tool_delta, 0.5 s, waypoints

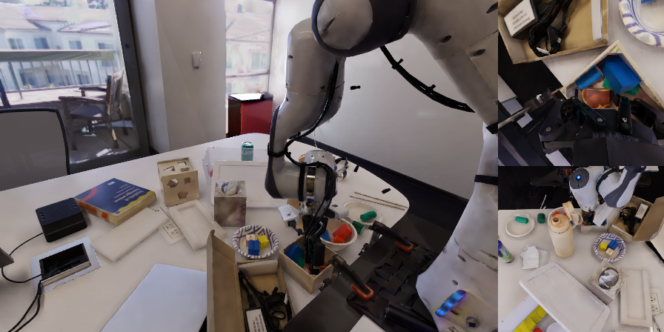R 208 613 535, -2 92 -38, 2 38 92, 75. Camera 641, 2 46 89, 100 -4 0

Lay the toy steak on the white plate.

R499503503499500500499
